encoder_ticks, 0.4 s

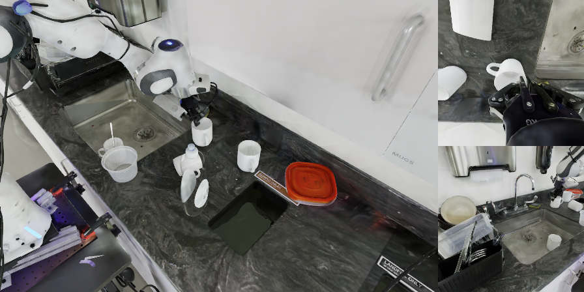R joints -5 20 -6 -118 8 150 -17, 636 -113 222, 22 -1 -98, 1 100 0, 7. Camera 102 -749 924, 51 49 -71, 70 -72 1
1993,2277,1983,706,2137,3756,1854,7

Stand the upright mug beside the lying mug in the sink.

1994,2264,1982,704,2137,3739,1854,0
